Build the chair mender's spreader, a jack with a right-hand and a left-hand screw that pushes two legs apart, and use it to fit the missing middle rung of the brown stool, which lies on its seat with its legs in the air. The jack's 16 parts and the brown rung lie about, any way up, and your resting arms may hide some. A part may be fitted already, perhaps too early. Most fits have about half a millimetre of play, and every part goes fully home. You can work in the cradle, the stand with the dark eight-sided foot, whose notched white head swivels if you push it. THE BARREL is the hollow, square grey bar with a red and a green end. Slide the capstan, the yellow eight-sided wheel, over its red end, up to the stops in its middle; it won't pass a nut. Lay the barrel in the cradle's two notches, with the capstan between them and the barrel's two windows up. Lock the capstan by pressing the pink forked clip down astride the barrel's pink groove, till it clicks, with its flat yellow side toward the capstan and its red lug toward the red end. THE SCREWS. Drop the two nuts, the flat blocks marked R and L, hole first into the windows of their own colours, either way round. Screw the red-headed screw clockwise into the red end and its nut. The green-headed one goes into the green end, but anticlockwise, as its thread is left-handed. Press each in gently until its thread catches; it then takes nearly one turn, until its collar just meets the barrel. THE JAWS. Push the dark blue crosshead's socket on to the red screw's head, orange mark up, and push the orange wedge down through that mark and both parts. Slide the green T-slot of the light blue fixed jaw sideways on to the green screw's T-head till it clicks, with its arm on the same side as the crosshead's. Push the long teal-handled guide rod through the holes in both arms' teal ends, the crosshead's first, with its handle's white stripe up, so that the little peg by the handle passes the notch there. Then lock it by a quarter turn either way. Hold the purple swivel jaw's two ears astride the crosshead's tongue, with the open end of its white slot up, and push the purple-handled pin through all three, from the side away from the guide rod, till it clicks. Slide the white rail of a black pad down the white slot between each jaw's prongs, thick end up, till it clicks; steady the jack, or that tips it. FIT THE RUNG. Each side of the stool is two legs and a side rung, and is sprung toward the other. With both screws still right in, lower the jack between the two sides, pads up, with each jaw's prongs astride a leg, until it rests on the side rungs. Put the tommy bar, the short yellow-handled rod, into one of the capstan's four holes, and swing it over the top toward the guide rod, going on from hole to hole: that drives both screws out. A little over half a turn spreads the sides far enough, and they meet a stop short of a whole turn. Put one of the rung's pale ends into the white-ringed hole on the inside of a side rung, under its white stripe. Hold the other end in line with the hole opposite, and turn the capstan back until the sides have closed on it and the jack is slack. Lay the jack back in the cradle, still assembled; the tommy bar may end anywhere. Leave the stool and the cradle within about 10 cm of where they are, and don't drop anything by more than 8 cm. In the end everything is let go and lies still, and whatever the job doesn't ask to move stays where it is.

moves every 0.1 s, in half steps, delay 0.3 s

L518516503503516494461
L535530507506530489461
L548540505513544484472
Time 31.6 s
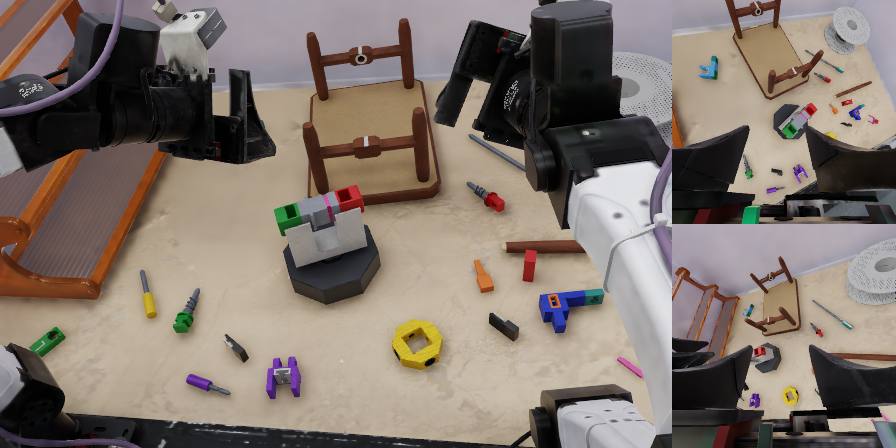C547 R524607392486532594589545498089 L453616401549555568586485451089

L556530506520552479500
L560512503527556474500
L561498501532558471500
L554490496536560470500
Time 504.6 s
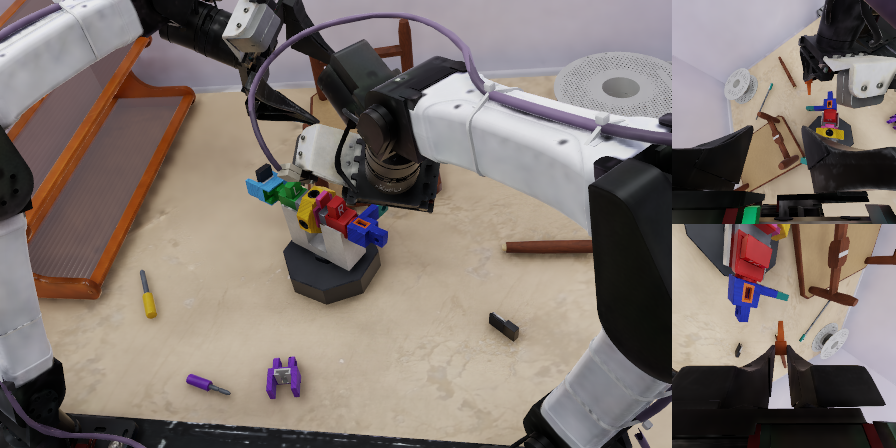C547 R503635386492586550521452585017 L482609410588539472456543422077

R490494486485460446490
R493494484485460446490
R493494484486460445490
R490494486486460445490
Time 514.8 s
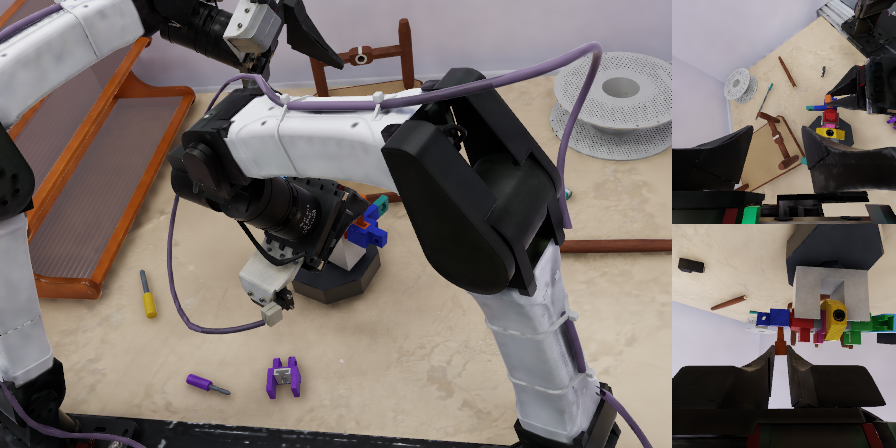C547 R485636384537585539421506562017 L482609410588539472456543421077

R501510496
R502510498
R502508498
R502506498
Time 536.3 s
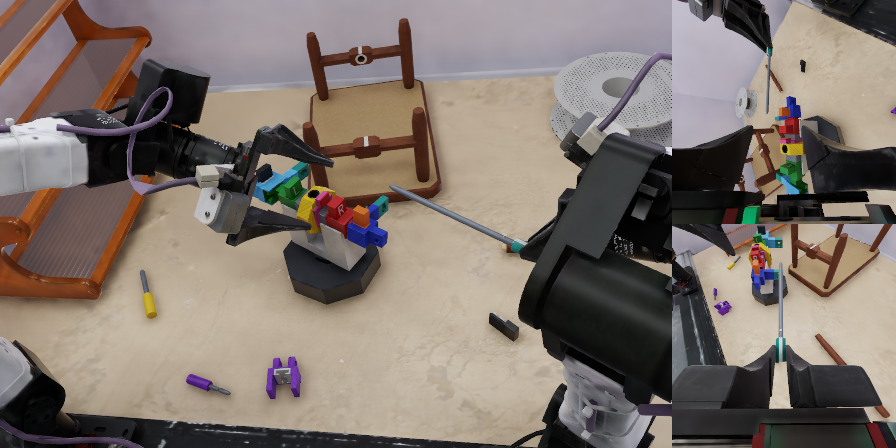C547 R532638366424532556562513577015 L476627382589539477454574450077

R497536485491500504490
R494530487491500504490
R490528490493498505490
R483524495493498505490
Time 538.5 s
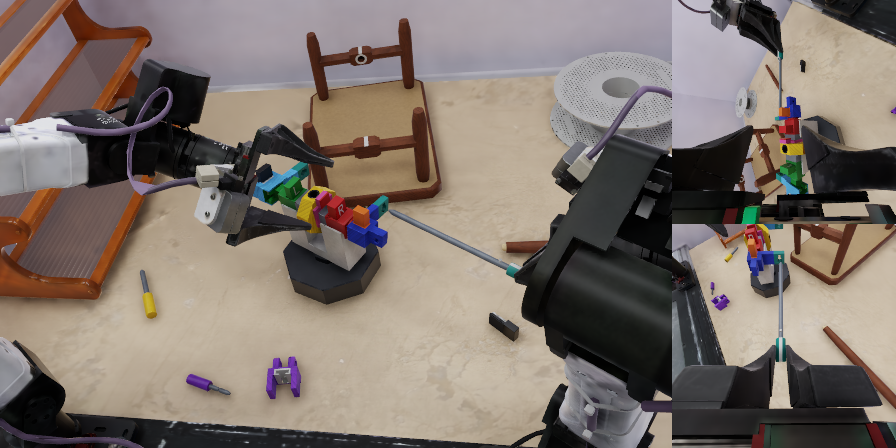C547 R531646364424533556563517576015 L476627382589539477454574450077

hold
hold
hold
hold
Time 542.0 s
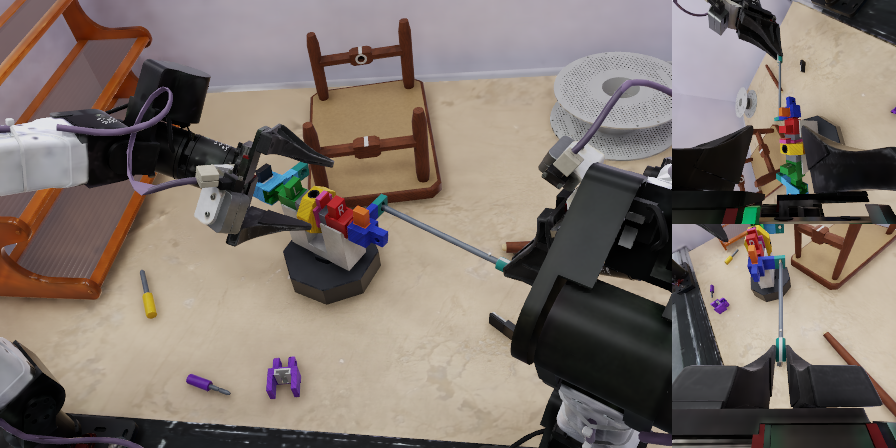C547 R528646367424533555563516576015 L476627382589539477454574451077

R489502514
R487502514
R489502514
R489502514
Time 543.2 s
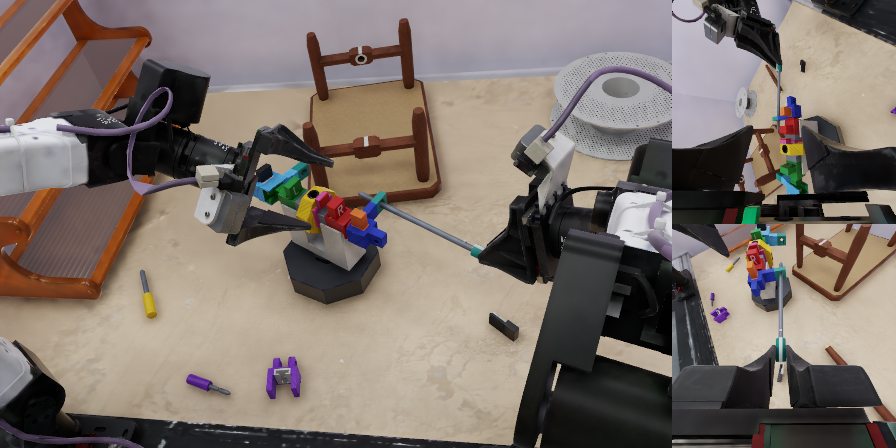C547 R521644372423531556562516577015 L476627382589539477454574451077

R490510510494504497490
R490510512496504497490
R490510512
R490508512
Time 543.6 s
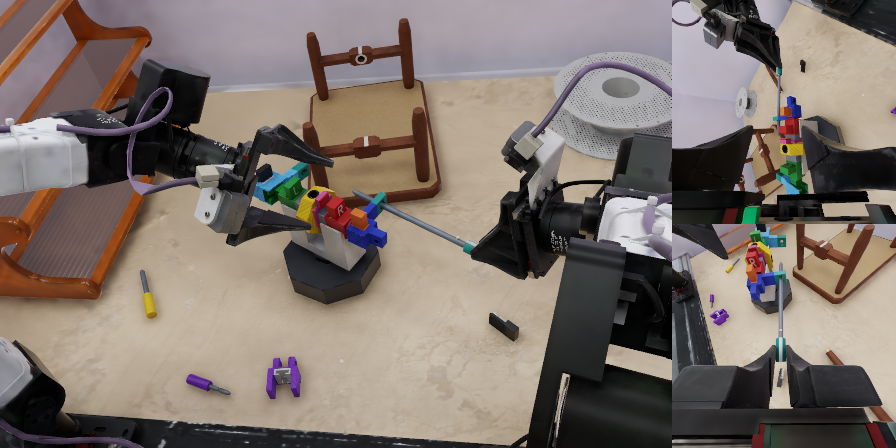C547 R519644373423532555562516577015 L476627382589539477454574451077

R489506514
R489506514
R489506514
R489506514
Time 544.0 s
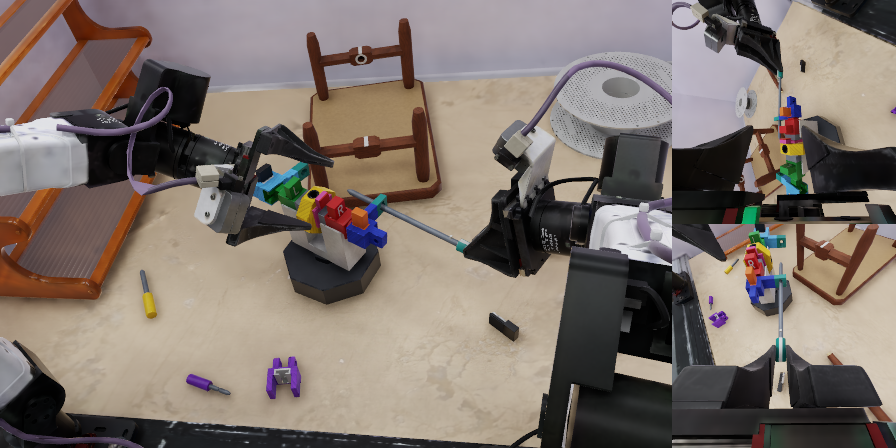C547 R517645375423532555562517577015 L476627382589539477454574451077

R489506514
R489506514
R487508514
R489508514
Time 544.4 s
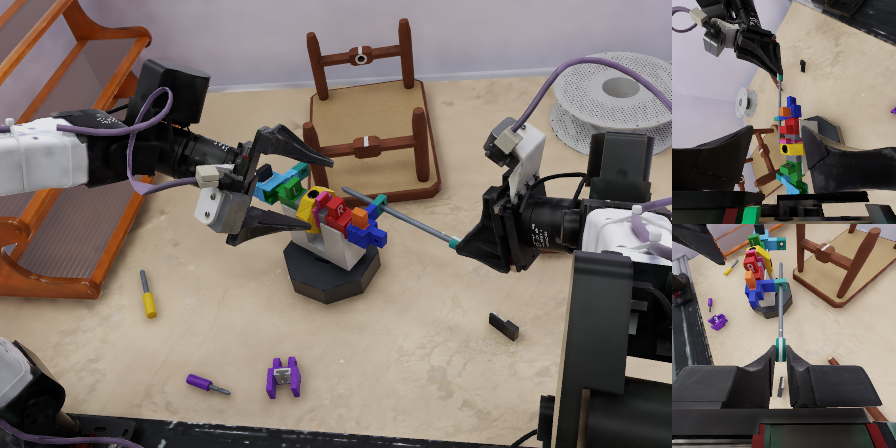C547 R515645376423532555562517577015 L476627382589539477454574451077

R489510516
R487510516
R489510516
R489510516
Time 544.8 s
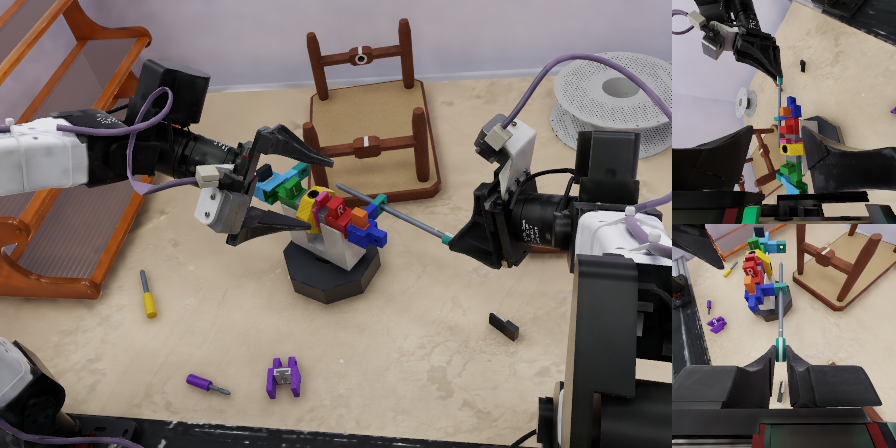C547 R513644378423532555562516577015 L476627382589539477454574451077

R487510516
R489510516
R487510516
R487510516
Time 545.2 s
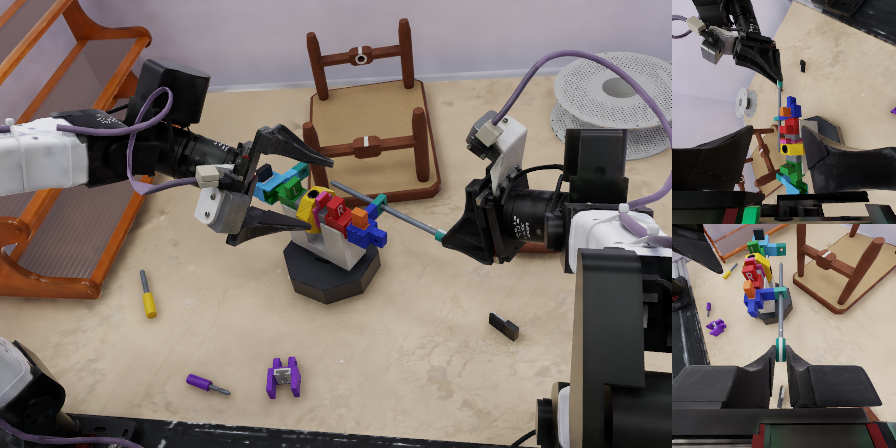C547 R511645380423532555562516577015 L476627382589539477454574451077

R489508516
R487508516
R487508516
R487508518
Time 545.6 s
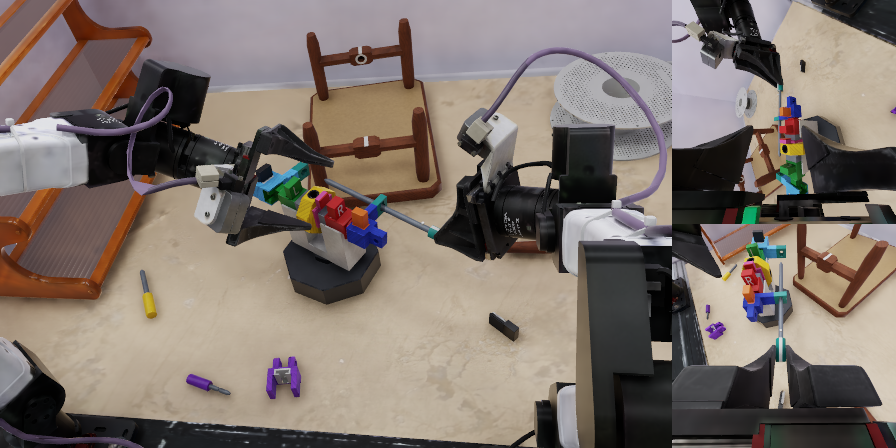C547 R509645381423533555562516577015 L476627382589539477454574451077

R487508518
R487506518
R487506518
R487504518
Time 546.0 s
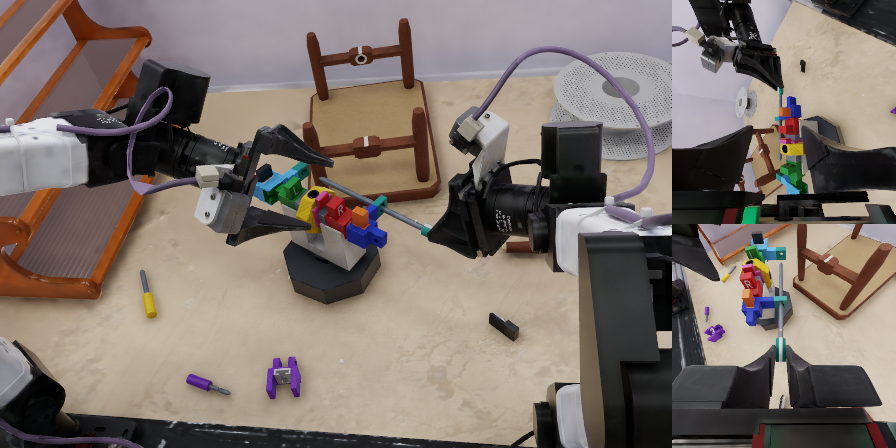C547 R507645383423533555562517577015 L476627382589539477454574451077

R486504520
R486504520
R489502516
R494502513
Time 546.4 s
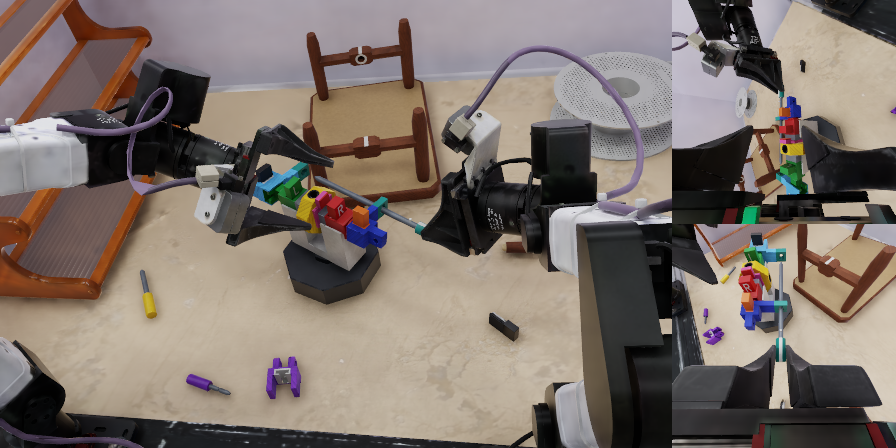C547 R505645384423533555562516576015 L476627382589539476454574451077

R496502511
R496502511
R498502512
R498502510
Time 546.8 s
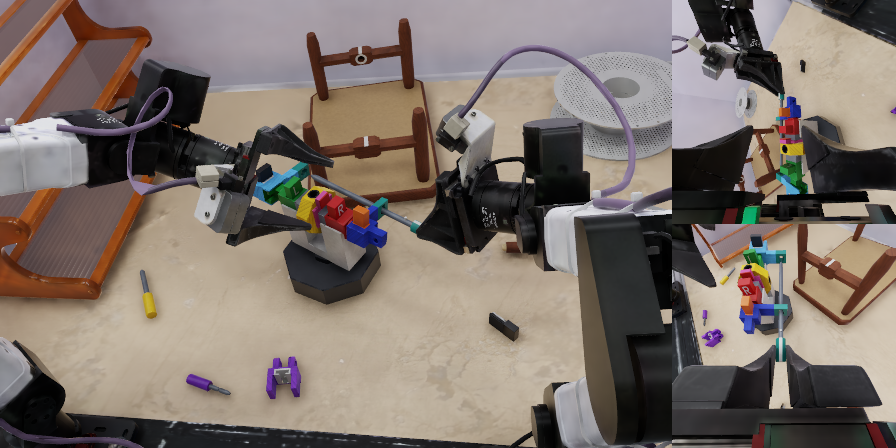C547 R504646385423533556562516576015 L476627382589539476454574451077

R499502508
R501502506
R503502505
R503502505
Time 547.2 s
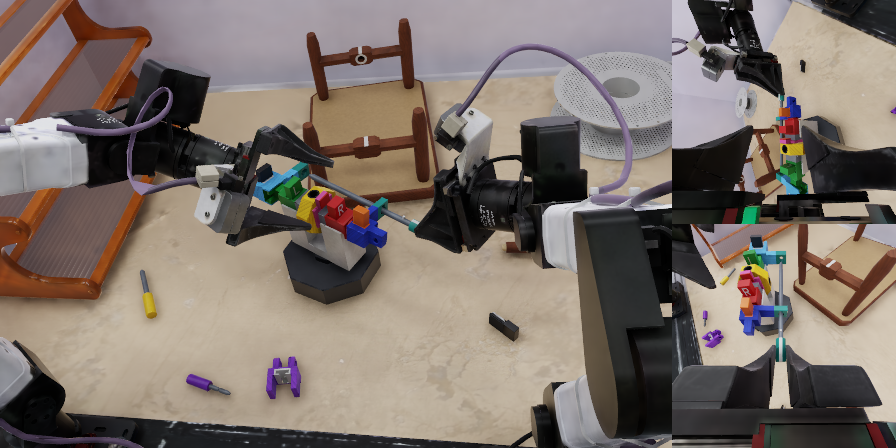C547 R504646386423533555562517577015 L476627382589539476454574451077

R504502503
R504500503
R504500503
R504500503
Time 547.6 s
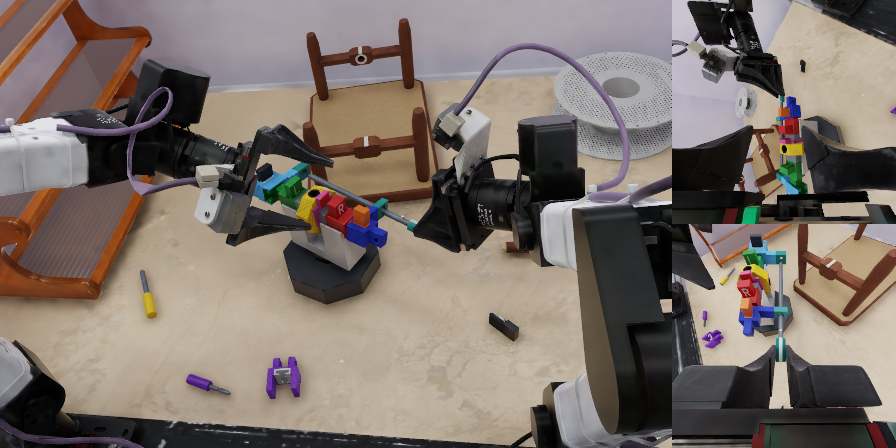C547 R503646386423533555562517576015 L476627382589539476454574451077

R504500503
R504500503
R504500503
R504500503
R504500503
R504500503
R504498503
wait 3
R502498502
R502496502
L482484519500492500500
L463470538500486500500
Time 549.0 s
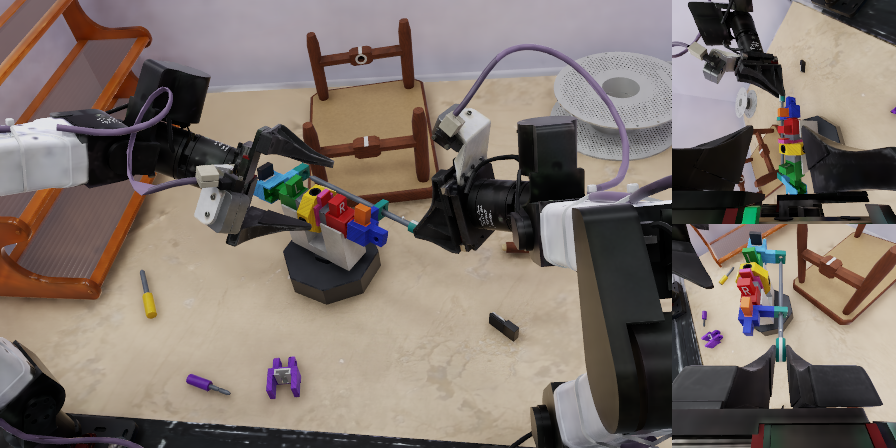C547 R503646386424534555563518576016 L476627382589539476454574450077

L450458552500480500500
L434458561502474498500
L430460558505474497500
L433470553505476497500
L451482536502484498500
L457500523500488500500
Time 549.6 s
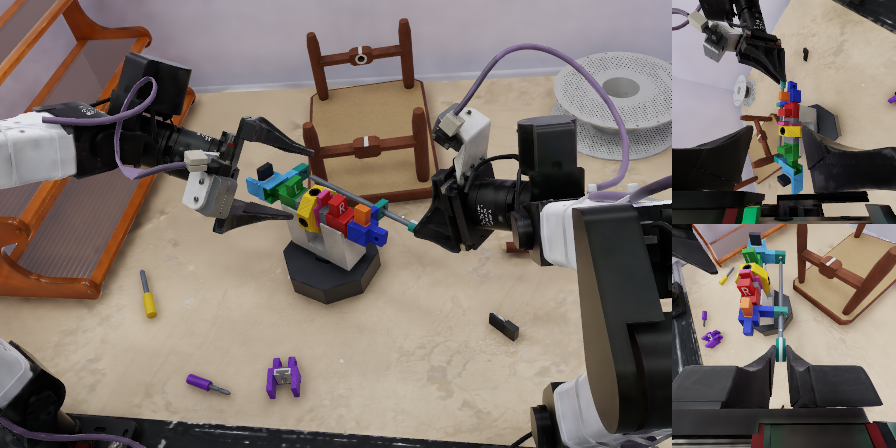C547 R503646386424534555563518576016 L469626389590541484458572444077

L461510515500490500500
L461512513500490500500
L463508514502490498500
L471500513505492497500
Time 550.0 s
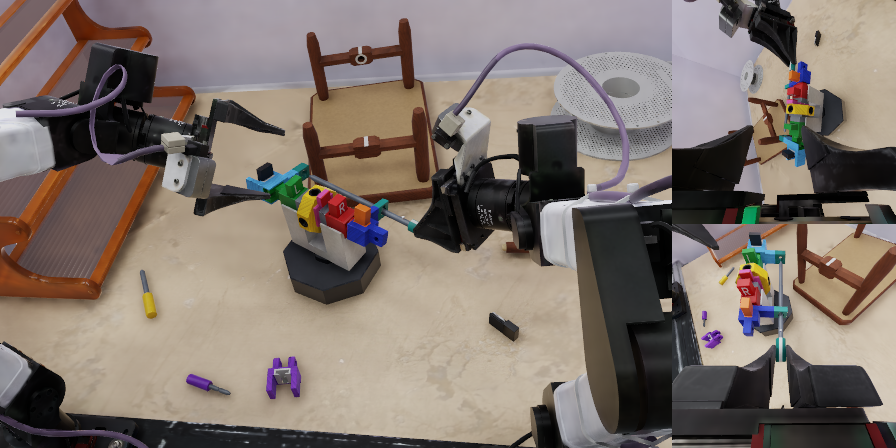C547 R503646386424534555563517576016 L462624395591540493464573442077

L475496512505492497500
L479492512507492497500
L481490513507494497500
L479492514507494497500
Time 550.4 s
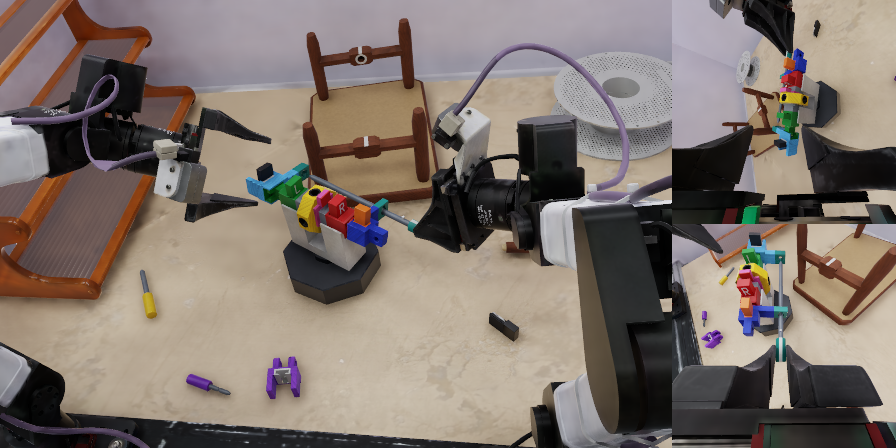C547 R503646386424534555563517576016 L457627397591541497466571438077

L479494514507494497500
L484494509507494497500
L491490504507496497500
L495486505507498495500
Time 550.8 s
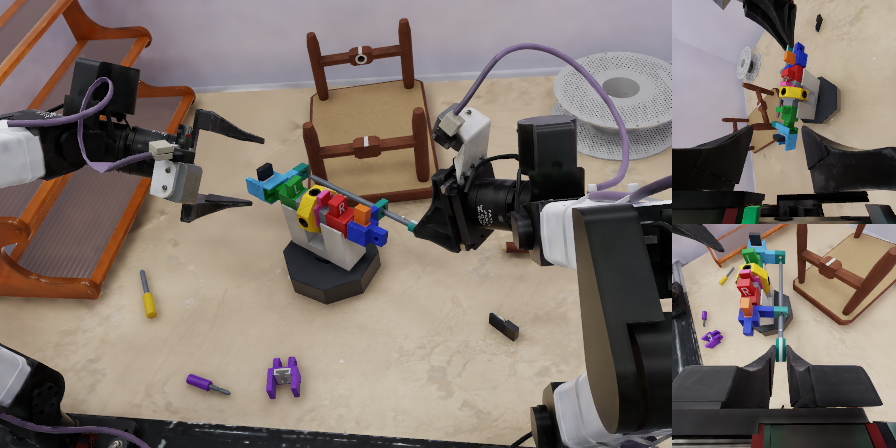C547 R503646386424534555563517576016 L454628398591541499467571438077

L497484508507498497500
L497486508507498497500
L495488505505498497500
L495488505
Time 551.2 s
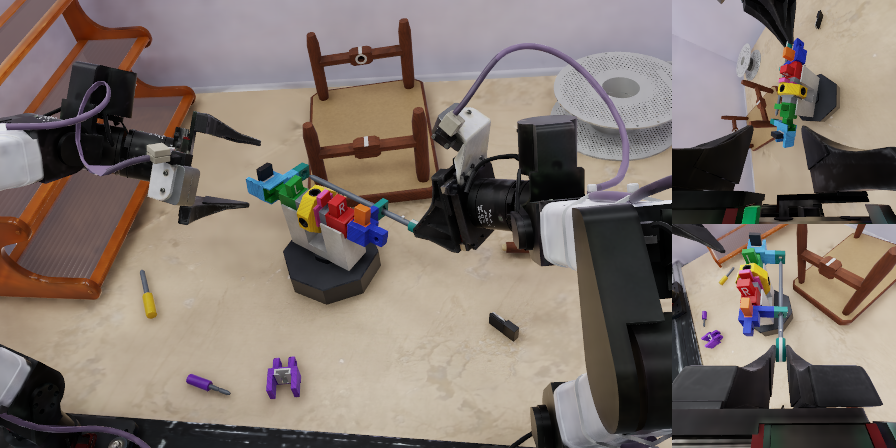C547 R503646386424534555563517576016 L454629399591541500468571438077

L498494502
hold
L500504498
L500504498
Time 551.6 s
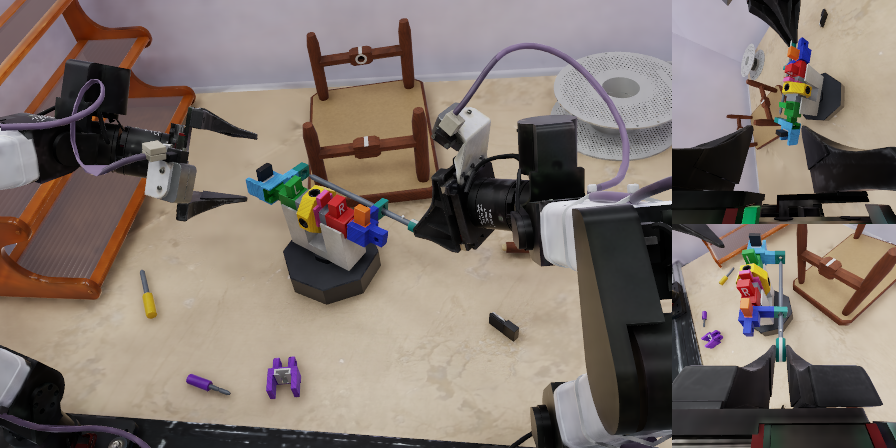C547 R503646386424534555563517576016 L453627399592539502470574439077

L500504498
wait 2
R498500502
R495500503
R495500505
R495500505
R495502507
R493504507
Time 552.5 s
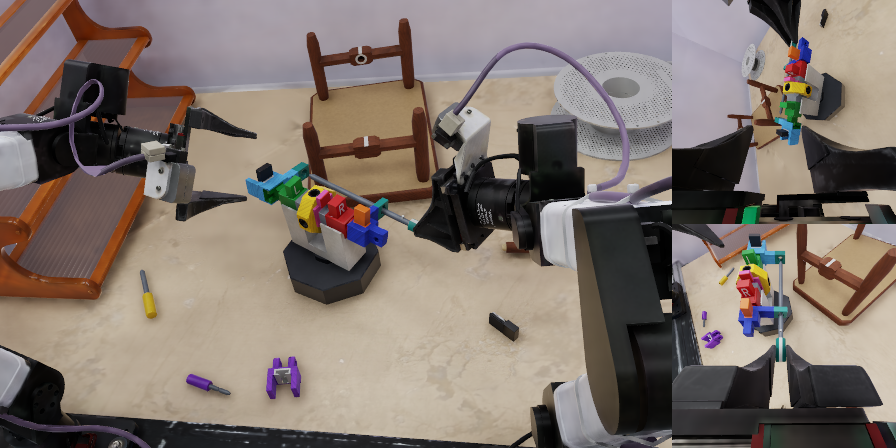C547 R503646386424534555563517576016 L453627399592539502470574440077

R492504509
R492504509
R492506509
R493506507
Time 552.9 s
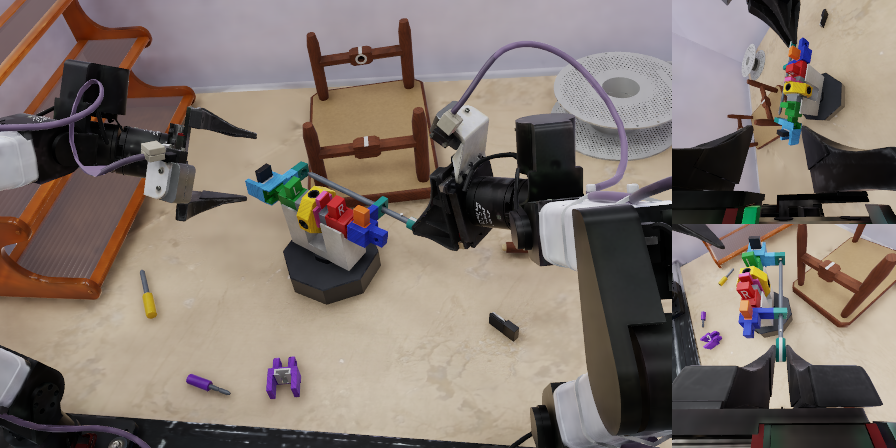C547 R503645387424533556563516576016 L453627399592539502470574440077

R493506507
R493506507
R492506509493500503490
R490506508493500503490
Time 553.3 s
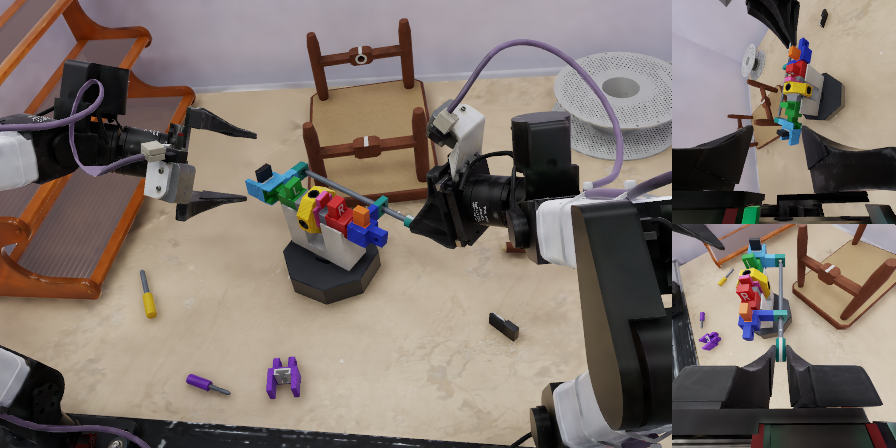C547 R502645387424533556562515577016 L453627399592539502470574440077

R493506507
R495506503
R497506504
R497508504
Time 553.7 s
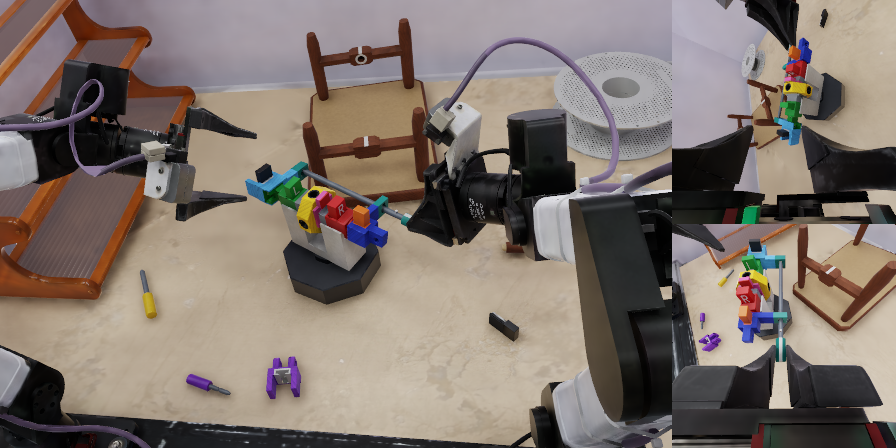C547 R501645388423533555562515577016 L453627399592539502470574440077

R497506504
R498506502
R500504502
hold
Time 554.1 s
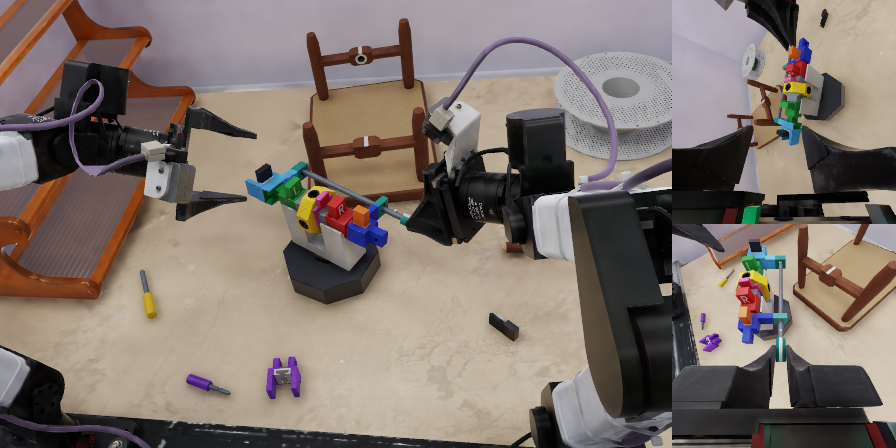C547 R501645388423533555562516577016 L453627399592539502470574439077

hold
hold
hold
R498502502
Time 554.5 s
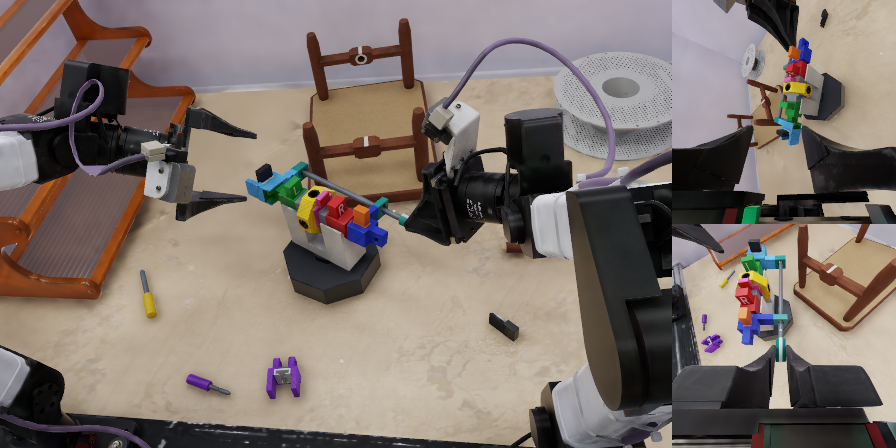C547 R501646388423533554562518577016 L453627399592539502470574439077

R493502505
R491502506
R488502508
R493500505
R495500503
hold
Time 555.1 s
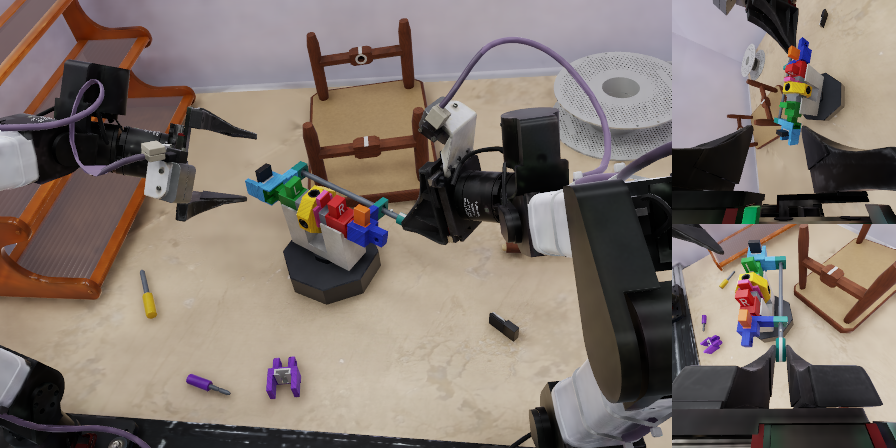C547 R500646389423533554561517577016 L453627399592539502470574439077

hold
hold
R500500502498500502490
R499500504495500503490
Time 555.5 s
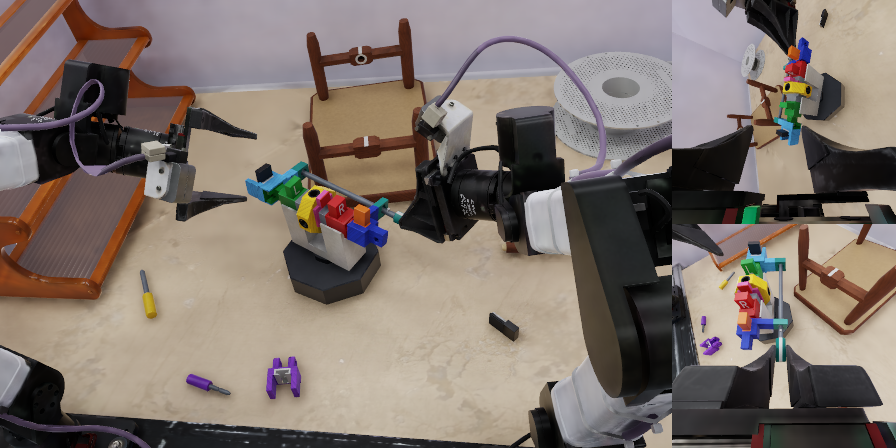C547 R499646390423533554562517577016 L453627399592539502470574439077

R497500506493500505490
R497500506493500507490
R500500502495500505490
hold
hold
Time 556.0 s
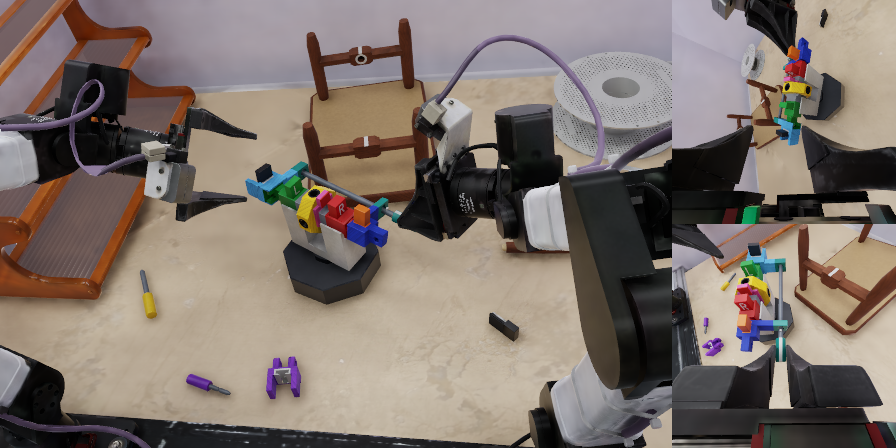C547 R499646390422533553561520576016 L453627399592539502470573439077

hold
hold
R502498502
hold
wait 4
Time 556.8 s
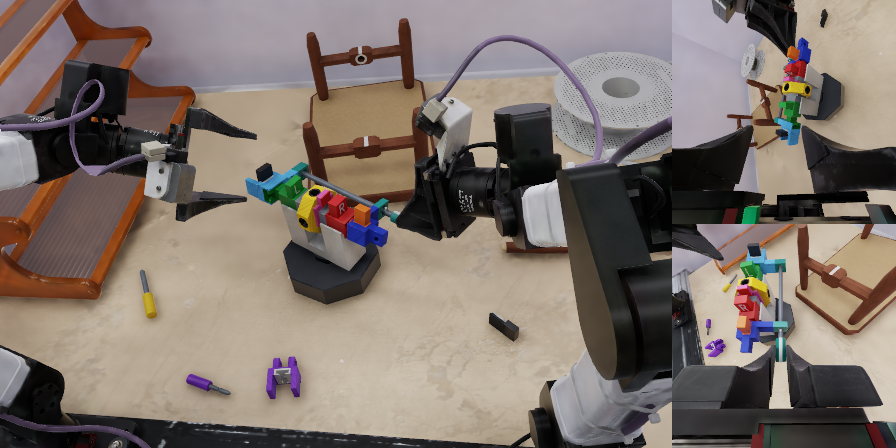C547 R498646391422533553561523576016 L453627399592539502470573439077

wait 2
R500498502
R498498502
R495496503
R493498505
R493498505
R491498506
R493498507
R492498509
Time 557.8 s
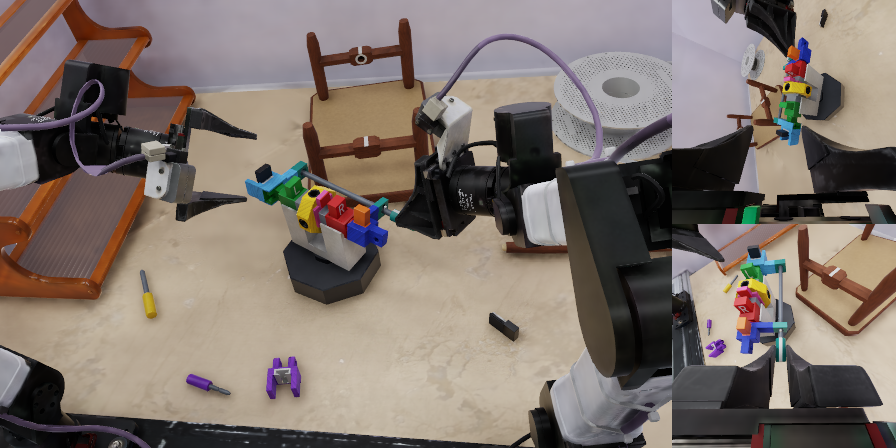C547 R498646391421533552561523576016 L453627399592539502470573439077

R493498507
R493498505
R495498505
R495498503
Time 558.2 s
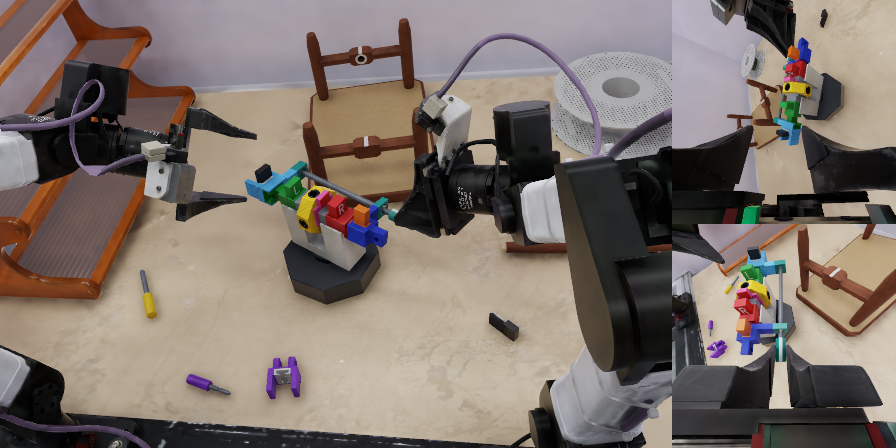C547 R498646391421533552560524576016 L453627399592539502470573439077

R495500503
hold
hold
hold
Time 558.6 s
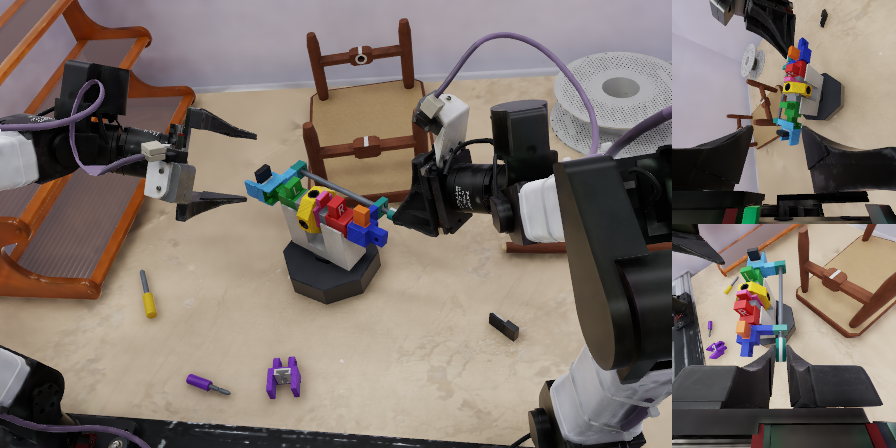C547 R497645392421533552560523576016 L453627399592539502470573439077

hold
R500500502
R497500504
R495500505
R493502507
R493502507
R493502507
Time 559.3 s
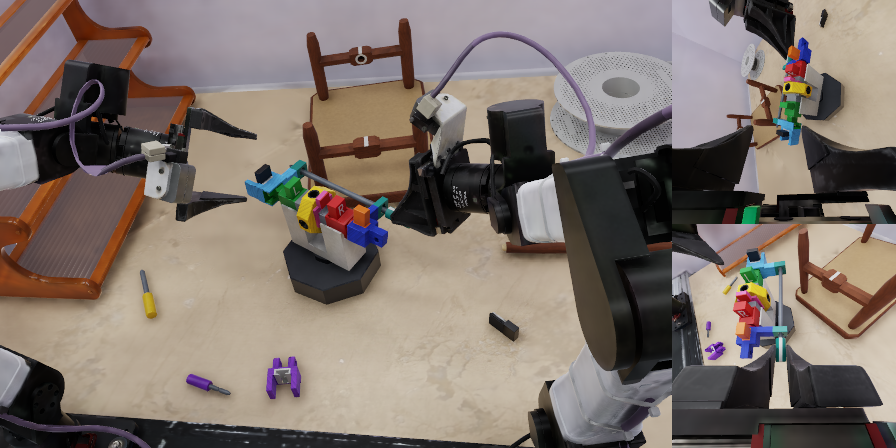C547 R497645392422533553561522576016 L453627399592539502470573439077

R493502507
R493502507
R495502505
R495502505
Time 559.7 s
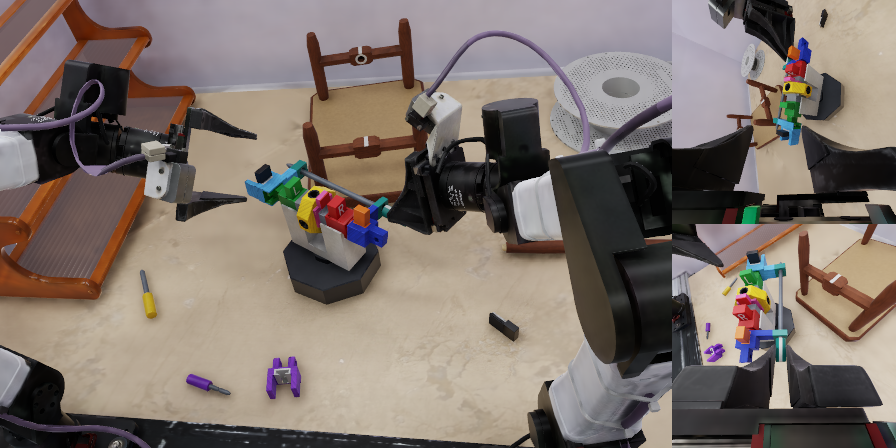C547 R495645393422533553561522576016 L453627399592539502470573439077

R500500500
hold
hold
hold
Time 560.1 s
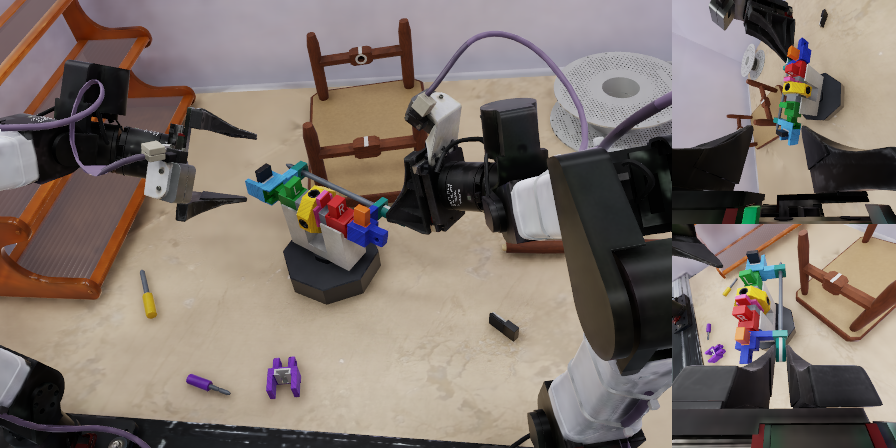C547 R495646393422533553561524576015 L453627399592539502470573439077

R502500500488500510490
R504500501476500520490
R504502501464498528490
R504500501459496533490
R504498499459496535490
R505496497457498537490
R507496495457498537490
R505496495457498537490
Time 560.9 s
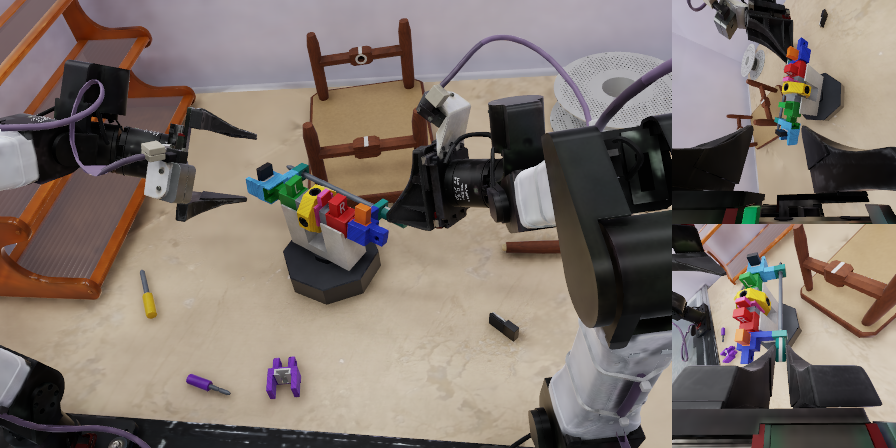C547 R496646393418531547557542571015 L453627399592539502470573439077

R505496495457498537490
R502496498456498539490
R500496500456498539490
R500494502456498539490
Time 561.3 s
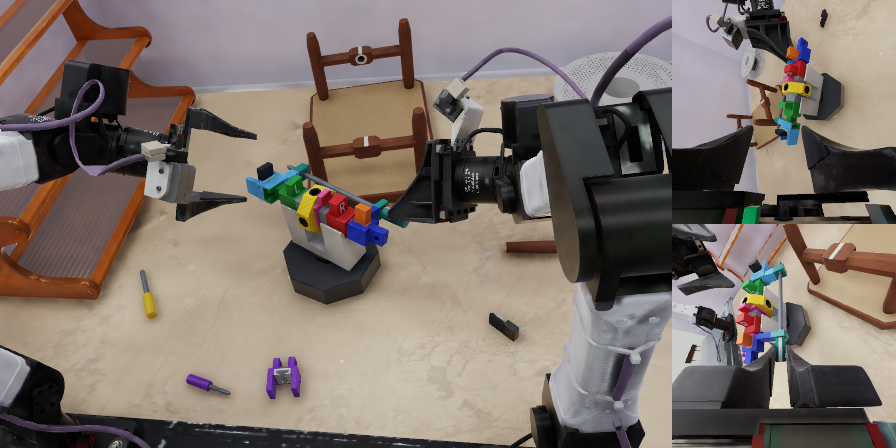C547 R496647394413526542548564560015 L453627399592539502470573439077

R500492500457496537490
R500492498457496537490
R502492498459496537490
R502492498459498537490
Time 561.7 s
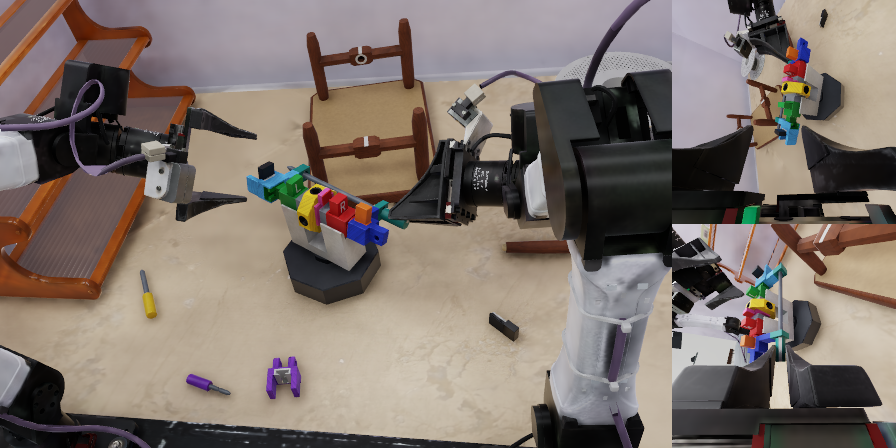C547 R496648394409519537535582544015 L453627399592539502470573439077

R503492496459498537490
R503490496459500535490
R505490495459500535490
R505490493456502529490
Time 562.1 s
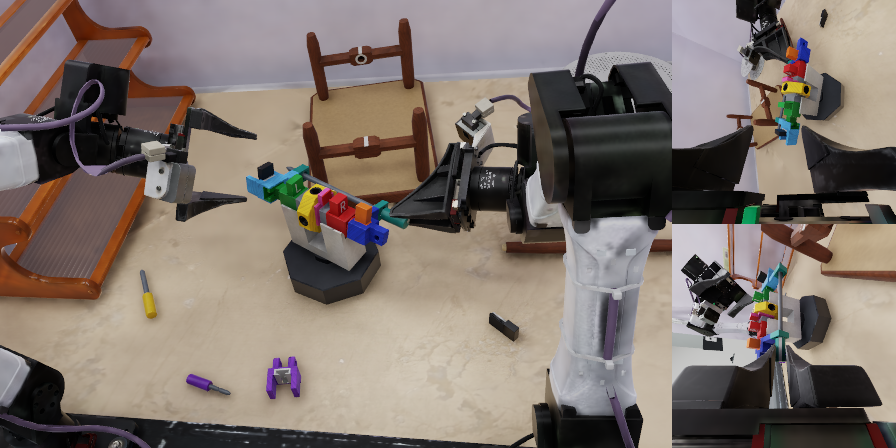C547 R496649394406510532519595526015 L453627399592539502470573439077

R505490493466502518490
R503488494478502510490
R501490496489500506490
R498496498491500504490
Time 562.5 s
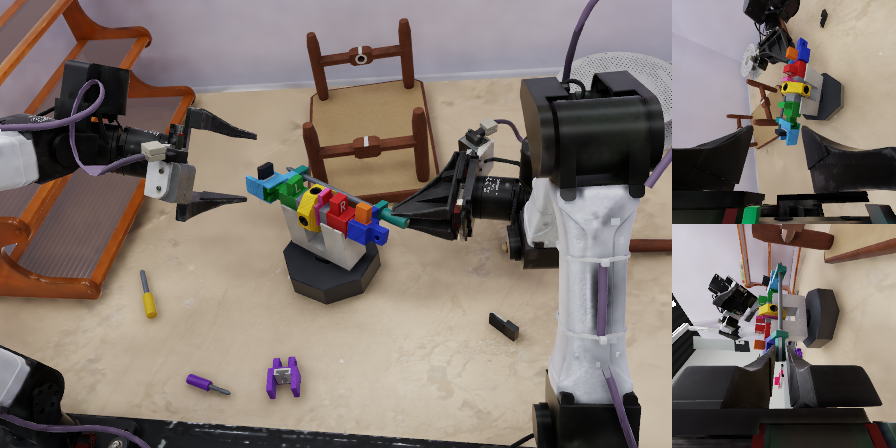C547 R496649395405502530504600507015 L453627399592539502470573439077

R498500498493500503490
R500500500500500500490
hold
hold
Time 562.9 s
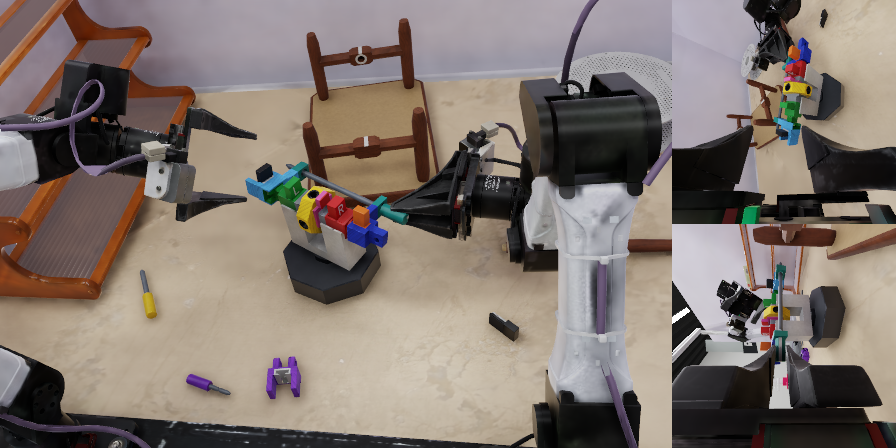C547 R496648395405501531501600501015 L453627399592539502470573439077

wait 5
R500500500500500500518
R500500500500500500518
R500500500500500500516
R501502496
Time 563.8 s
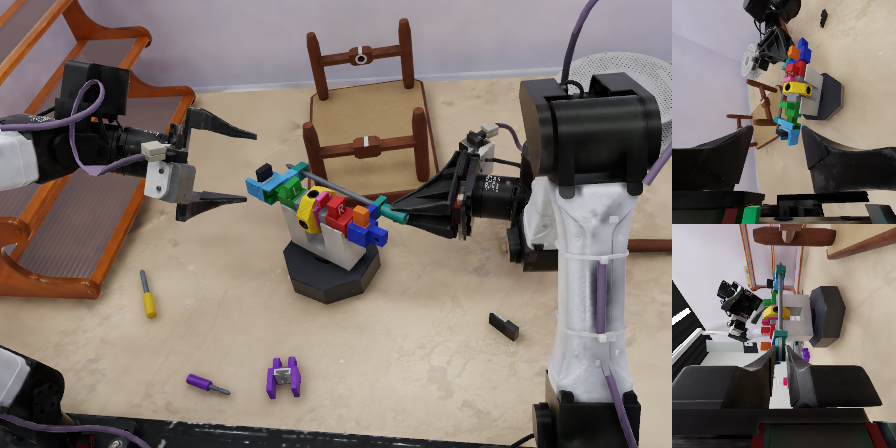C547 R496647395405501530501600501016 L453627399592539502470573439077

R499502494
R499502494
R499504494
R499504496
